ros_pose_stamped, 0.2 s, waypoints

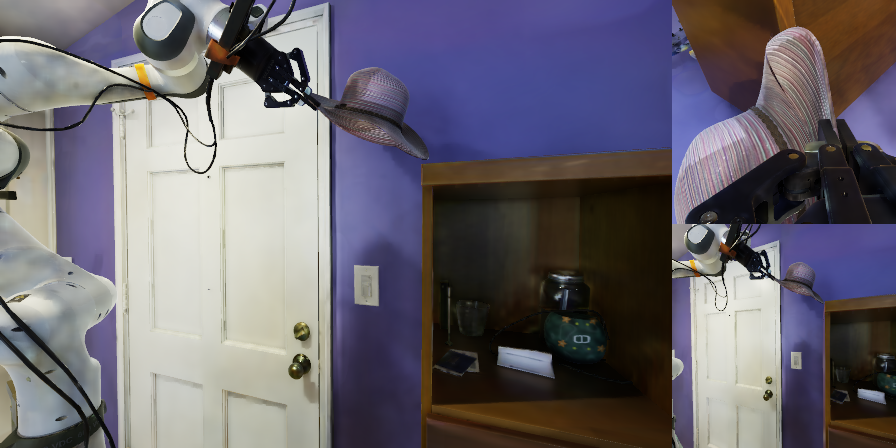R 306 -354 150, 53 -60 -60, -1 71 -71, 5. Camera -148 -711 -84, 83 56 -2, 56 -83 -1
pose: {position: {x: 0.3060, y: -0.3545, z: 0.1503}, orientation: {x: -0.110, y: 0.887, z: -0.368, w: 0.256}}
gripper: {position: 0.0049}

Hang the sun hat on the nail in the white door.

pose: {position: {x: 0.3088, y: -0.3104, z: 0.1267}, orientation: {x: -0.068, y: 0.904, z: -0.334, w: 0.259}}
gripper: {position: 0.0000}
